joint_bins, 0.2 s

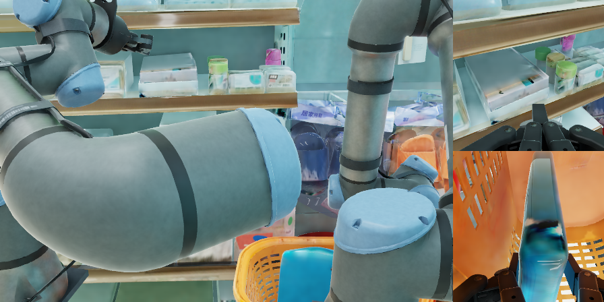R joints -88 -136 -127 -12 122 89, 436 -254 704, -9 53 -84, -100 -4 8, 46. L joints -42 -22 -152 -43 37 30, 377 184 1217, 92 -18 -35, -19 -98 0, 0. Camera -553 -192 1367, 91 19 -36, 21 -98 0

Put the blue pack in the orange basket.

128 142 126 116 128 128 135 128 128 128 128 128 128 0
